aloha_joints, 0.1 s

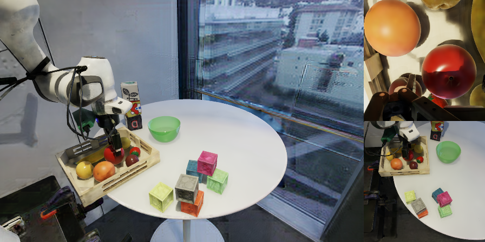R joints 11 4 6 -153 -2 157 29, 397 119 65, -2 -1 -100, 17 99 -2, 88. Camera 182 -487 510, 60 63 -48, 72 -69 -1
[0.187, 0.077, 0.104, -2.668, -0.032, 2.735, 0.514, 1.00]

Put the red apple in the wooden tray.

[0.194, -0.206, 0.106, -2.669, 0.043, 2.473, 0.449, 1.00]
